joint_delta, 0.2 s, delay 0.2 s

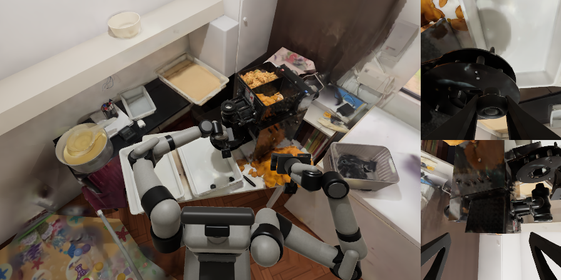R joints 49 77 126 -137 16 -68 -81, 279 -258 561, 77 -3 -63, 2 100 -2, 89. L joints -67 27 -67 -95 -38 -17 -73, 482 -20 343, 27 -1 -96, -19 98 -7, 30. Camera -146 0 1324, 54 4 -84, 3 -100 -2

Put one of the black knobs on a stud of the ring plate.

L512445516563490475497493
